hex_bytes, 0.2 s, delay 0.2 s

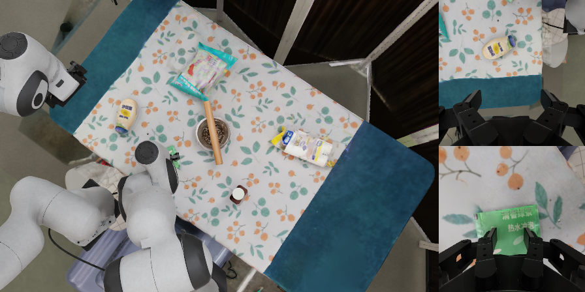R -208 1342 141, 0 100 3, -98 1 -19, 40. L -444 1049 322, 0 100 0, -64 0 -77, 85. Camera 1367, 0 99 15, 100 0 0

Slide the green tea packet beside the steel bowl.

7D383B7F97FF8077F9888800800800800800800004
